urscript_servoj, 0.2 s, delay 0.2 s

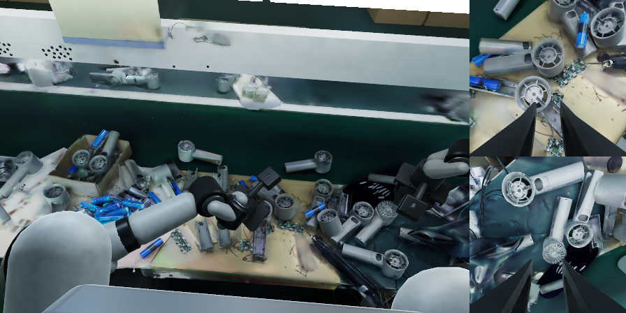R joints -62 69 -62 -79 -30 -52 -57, 411 -379 167, 1 0 -100, 56 83 0, 33. L joints -21 33 -51 -122 46 54 18, 408 -45 97, 44 -49 -75, -74 -68 1, 26. Camera -24 10 758, 68 3 -73, 8 -100 3
servoj([-1.0748, 1.2095, -1.0906, -1.3817, -0.5230, -0.9082, -0.9930]) # right
rq_move(161) # right
servoj([-0.3635, 0.5724, -0.8873, -2.1250, 0.7990, 0.9446, 0.3177]) # left
rq_move(180) # left

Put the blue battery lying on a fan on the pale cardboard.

rq_move(154) # right
servoj([-0.3433, 0.3214, -0.8646, -1.9897, 0.6776, 1.0737, 0.2890]) # left
rq_move(179) # left
